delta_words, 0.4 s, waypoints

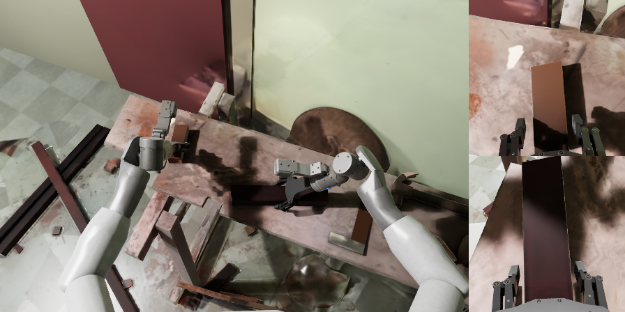R 104 1058 426, -66 75 2, 3 1 100, 65. L -209 1031 590, 7 81 58, 99 0 -13, 58. Camera 1081, -2 88 47, 100 2 0

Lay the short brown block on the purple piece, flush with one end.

R right 0 open 1 L right 3 down 26 away 19 tipaway 0 close 1
